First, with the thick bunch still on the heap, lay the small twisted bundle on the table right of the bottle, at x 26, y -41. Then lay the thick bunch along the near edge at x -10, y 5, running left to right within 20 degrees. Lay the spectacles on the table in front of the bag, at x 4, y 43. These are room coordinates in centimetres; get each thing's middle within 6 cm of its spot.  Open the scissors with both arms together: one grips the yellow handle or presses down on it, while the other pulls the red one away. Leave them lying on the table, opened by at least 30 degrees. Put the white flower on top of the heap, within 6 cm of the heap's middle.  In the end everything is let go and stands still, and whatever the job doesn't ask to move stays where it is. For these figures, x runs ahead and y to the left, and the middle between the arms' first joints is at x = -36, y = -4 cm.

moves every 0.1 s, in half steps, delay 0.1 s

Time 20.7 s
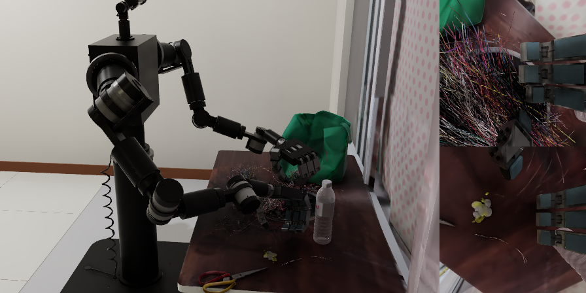C520 R547713633487590458402483494055e458657558 L569705706505599512594500465007e471657767

L392506521500484500500
L378504524500482502500e342530510
L370506525500482502500e340520524
L370506527500482500500
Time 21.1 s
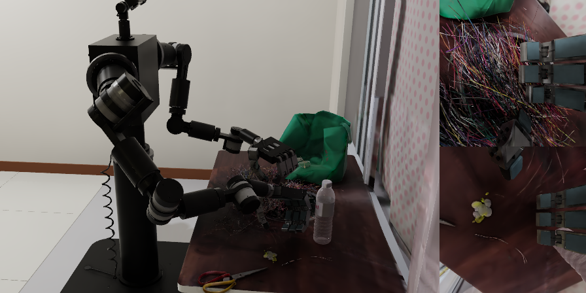C520 R547713633487590458402483494055e458657558 L545705711503599512597499477007e442661767

L370504527500482502500
L370504527500482502500e348468531
L384504524498484502500e368468547
L394506523498486502500
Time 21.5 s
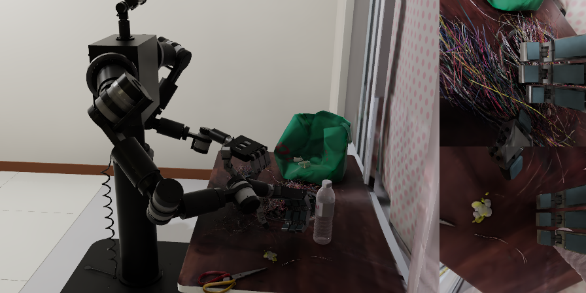C520 R547713633487590458402483494055e458657558 L519706716502599513599499488007e412657771

L409516519500488502500
L417526512498490504500e429464535
L435542511498492502500e455480533
L446556507496496502500
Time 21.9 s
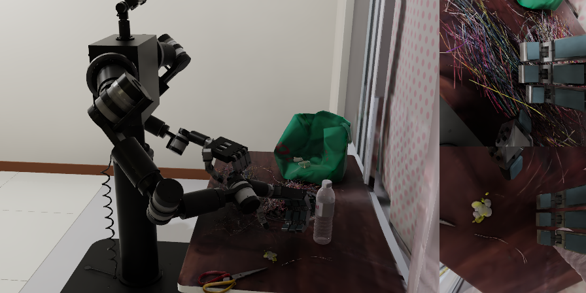C520 R547713633487590458402483494055e458657558 L503710719502599513600499496007e397650777

L462560504
L472558501
L482544500e504514522
L488532501e503518530
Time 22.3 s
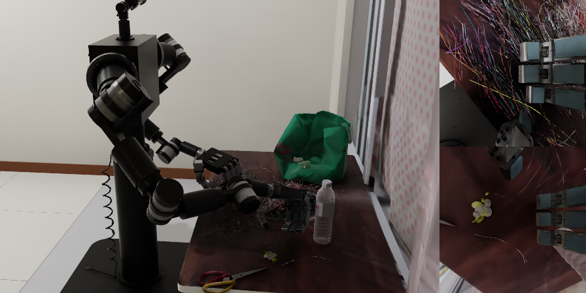C520 R547713633487590458402483494055e458657558 L496722720501599513600500496007e395649778

L492514501500500500519
L498500500500500500519
L498492500500500500517e495508531
L494486501500500500511e492510539
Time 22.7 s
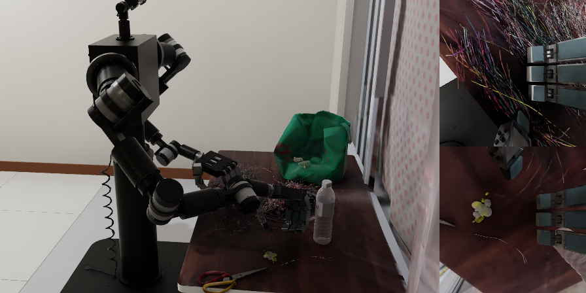C520 R547713633487590458402483494055e458657558 L495724720501599512600499497035e395651782

L494492499
hold
hold
hold
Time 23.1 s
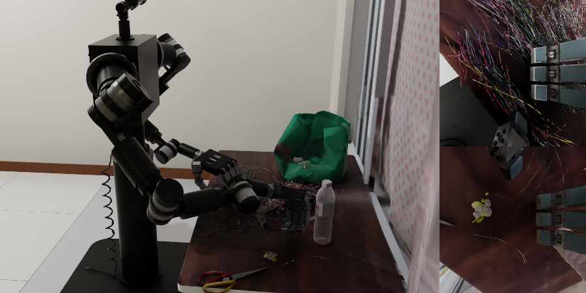C520 R547713633487590458402483494055e458657558 L495722720501599512600500497037e394652786

hold
L500480502
L500460504
L503440506500500500515
L503426508502498500515e487504556
L520430518e505520566
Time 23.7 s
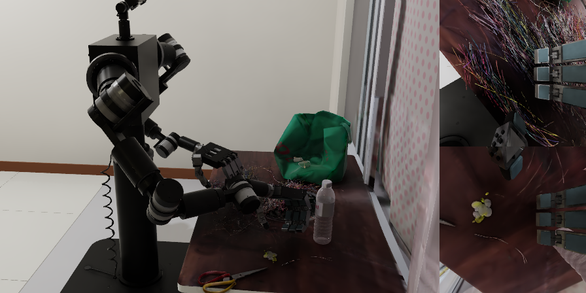C520 R547713633487590458402483494055e458657558 L495713721501599512600500497050e392651790

L533440525498496502500
L558456538502494498500
L570468541498492500500
L592470555500490498500
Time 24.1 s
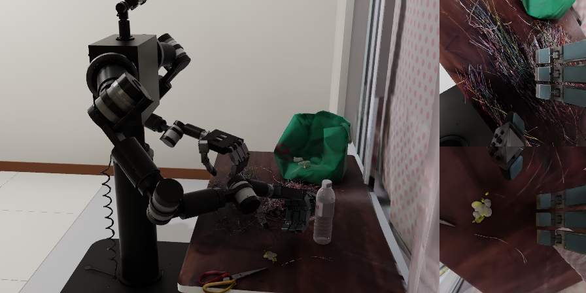C520 R547713633487590458402483494055e458657558 L504701727499599511600501501051e399658804

L607464564500488498500
L615466565500486498500
L615470565500486498500
L615474567502484496500
